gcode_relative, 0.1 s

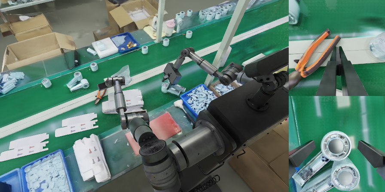R 595 -73 67, 5 37 -93, 99 -14 0, 79. L 807 335 58, 59 -3 -81, -6 -100 0, 0. Camera -120 513 1137, 52 -29 -80, -48 -88 0

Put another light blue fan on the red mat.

T1 G91 G1 X0.4 Y-1.3 Z-6.2 A0.0 B0.0 C0.0 S80.0
